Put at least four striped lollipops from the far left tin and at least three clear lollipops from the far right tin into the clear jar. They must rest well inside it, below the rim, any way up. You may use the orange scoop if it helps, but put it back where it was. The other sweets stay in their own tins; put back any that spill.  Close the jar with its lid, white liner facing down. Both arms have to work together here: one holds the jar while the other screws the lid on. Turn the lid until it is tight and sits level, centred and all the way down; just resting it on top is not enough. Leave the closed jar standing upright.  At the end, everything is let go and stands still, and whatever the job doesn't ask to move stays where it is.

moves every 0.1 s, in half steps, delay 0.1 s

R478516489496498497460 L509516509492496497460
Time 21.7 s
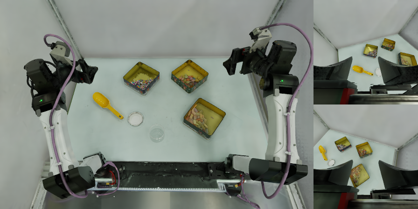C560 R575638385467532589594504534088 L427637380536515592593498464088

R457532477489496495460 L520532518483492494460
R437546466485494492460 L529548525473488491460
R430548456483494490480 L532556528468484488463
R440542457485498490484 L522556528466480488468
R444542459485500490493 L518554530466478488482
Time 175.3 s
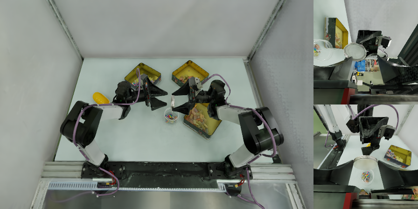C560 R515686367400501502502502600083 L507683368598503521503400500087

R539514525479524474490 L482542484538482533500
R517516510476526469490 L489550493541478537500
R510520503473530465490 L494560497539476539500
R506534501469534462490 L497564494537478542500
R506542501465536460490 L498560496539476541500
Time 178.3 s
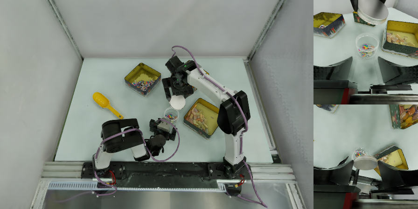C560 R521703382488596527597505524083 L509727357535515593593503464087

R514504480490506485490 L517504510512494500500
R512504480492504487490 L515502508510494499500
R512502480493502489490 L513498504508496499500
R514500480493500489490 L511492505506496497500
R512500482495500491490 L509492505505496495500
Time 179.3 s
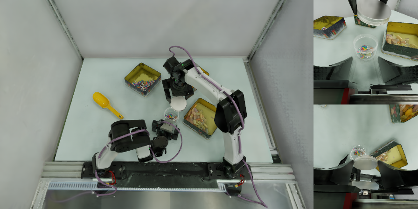C560 R523704380495597523598500521083 L512728359532511594594504467087

hold
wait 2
L507508511500496500500
L515514522502494498500
L518518534502490498500
L515516536502490498500
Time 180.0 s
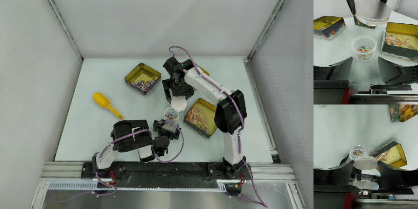C560 R523704380496597523598499521083 L515730360532510594595504468087

L505508540501488496500
L499504540501488496500
L496504535502490498500
L495504525500494498500
L497502523
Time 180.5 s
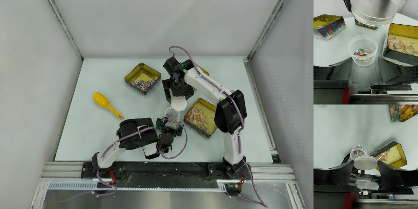C560 R523704380496597523598499521083 L516731365527508596596503473087

L497502523500494498500
L499504526500494498500
R498496502 L501506526500494498500
R498496502 L497508523
R498496502 L494504517
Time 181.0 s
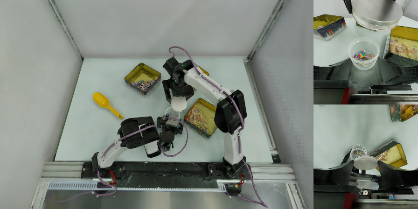C560 R523704379496597523598499521083 L517731368525508597597501475087

R498496502 L493504511
L495502509
L495502509
L495502509
L495502509
L499502506
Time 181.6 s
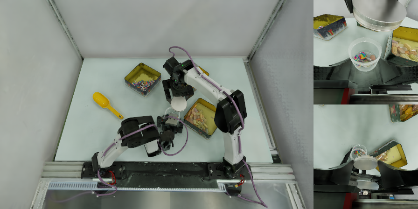C560 R523704380496597523598499521083 L516732369523508597597501477087

hold
hold
L502504498
L500504498
hold
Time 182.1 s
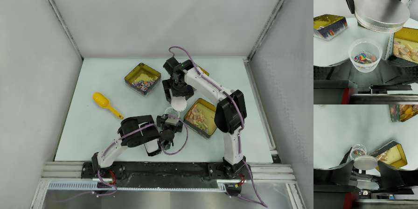C560 R523704380496597523598499521083 L516732370523508597597501477087

hold
hold
hold
R491508495490494501490 L500500498500500500481
R480516488480488501490 L500500498500500500481
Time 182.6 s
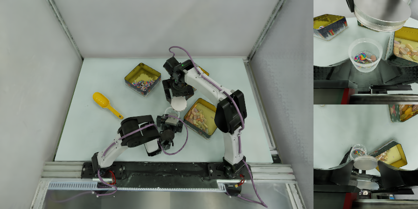C560 R523704380496597523598499521083 L516732370523508597597502477083

R469526480468478500490 L500500498500500500486
R462546472455472498490 L500500500500500500486
R469568460449468494490 L500500500500500500486
R478572452449470492490
R486560451455474494490
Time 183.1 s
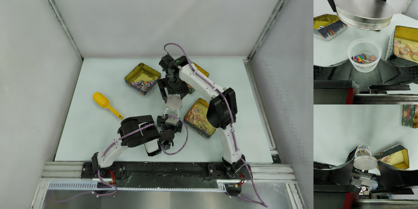C560 R516706380491599511595506530083 L516732370523508597597502477083

R493540463467480494490
R496534470475484495490
R503536475479488495490
R503540479483490494490
R504546481483492494490
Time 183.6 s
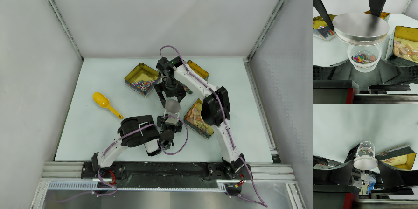C560 R514710377490599500593509537083 L516732370523508597597502477083

R504550481483494494490
R505556479481494492490
R505556479483494492490
R504550483485494494490
R504546483485494494490
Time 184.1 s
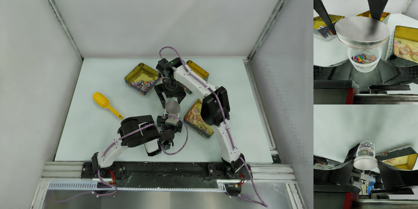C560 R514711376491600498593510537083 L516732370523508597597502477083

R502542486485494494490
R502540486485494494490
R504540485485494494490
R504534487487494496490
R504520487492496497490
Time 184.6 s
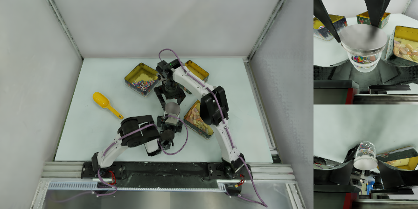C560 R514716375492599494592510538083 L516732370523508597597502477083

R503504492
R503498494
R501496496
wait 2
R504504500
R508508499498500500490
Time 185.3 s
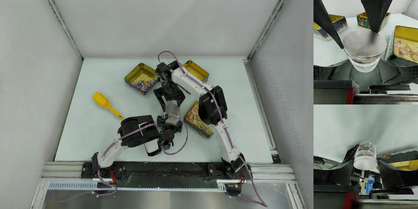C560 R514717374492599492592510539083 L516732370523508597597502477083

R506512499
R502512504
R499512506502492504490
R496514502500484504490
R490516499500472502490
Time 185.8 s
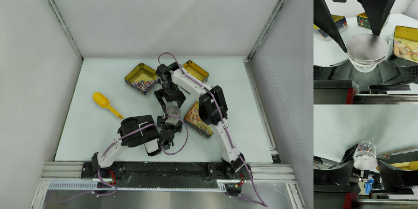C560 R515719373493599490591510541083 L516732370523508597597502477083

R485518496500466502490
R483518496500470500490
R479522495502468498490
R475524493501464494490
R479524495501472494490
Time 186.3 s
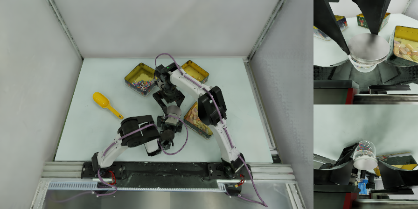C560 R514719373495599491583509555083 L516732370522508597597502477083

R481526494503472492490
R487528494504472487490
R489528495506474487490
R492528497506476487490
R494526499503484492490
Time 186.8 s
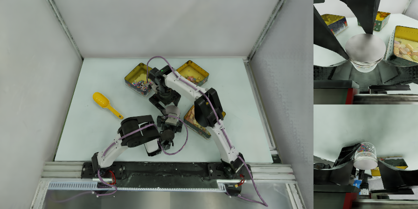C560 R512719373501600496572502569083 L516732370522508597597502477083

R496526499499490494490
R498526498497496494490
R498526496497496494490
R498526496497498494490
R498524498
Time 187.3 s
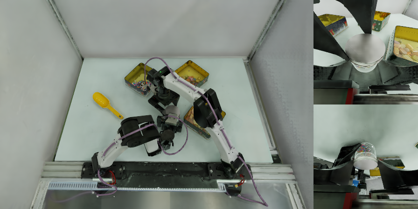C560 R512720372502600498569500573083 L516732370522508597597502477083

R498524498
R500524496
R500506498500498498490
R500488500500500500490
R500482500
R500478500
R500478502498508502490
R502478504499516504490
R505480507497526506490
R509484511495536507490
R509484511493542509490
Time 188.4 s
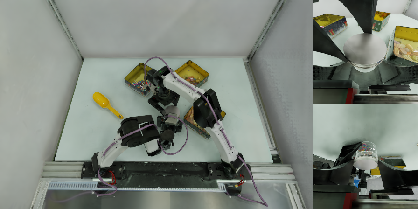C560 R512719371502600495571502570083 L516732370522508597597502477083

R514484516493548509490
R514484516493550509490
R512484513493550509490
R509484509493544509490
R509484507493540507490
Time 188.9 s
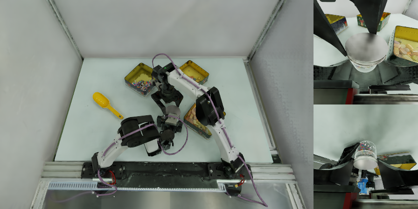C560 R514718373497600491584508553083 L516732370522508597597502477083

R507484507497530506490
R505482507499522504490
R505484505500516504490
R503484506502512504490
R503484506502512504490
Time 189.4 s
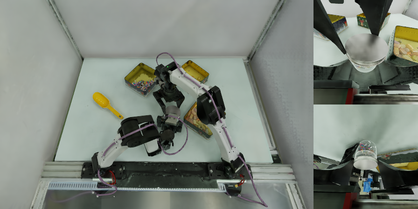C560 R514719373495599488589510544083 L516732370522508597597502477083

R503482506502510504490
R503484506502510504490
R503484506502506504490
R502484504
R499484504
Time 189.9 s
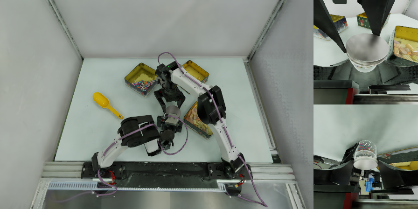C560 R515718373494599488592511539083 L516732370522508597597502477083

R499486504
R499490504
hold
hold
hold
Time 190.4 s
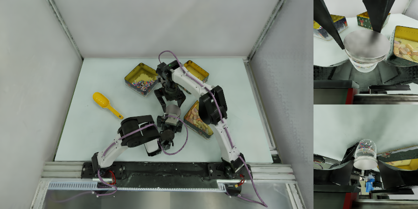C560 R515716373492599489591511539083 L516732370522508597597502477083

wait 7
R500504500
R502506500
R502506500
R502506498
R502506498
R500512502
R501518508496500499490
R501524508
R501530506
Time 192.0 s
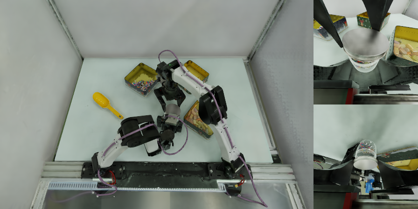C560 R514716374492599490591512540083 L516732370522508597597502477083

R502532500496492497490
R498530496498482496490
R495532491496470497490
R491530491496464497490
R489524491496470499490
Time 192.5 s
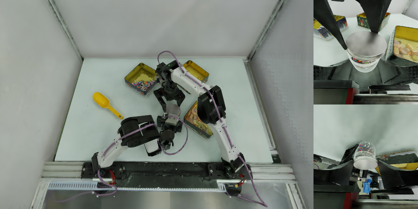C560 R514719375493599488587512547083 L516732370522508597597502477083

R485518490501468496490
R486518488503464492490
R487522490506462487490
R487522490510460483490
R493520495510468483490
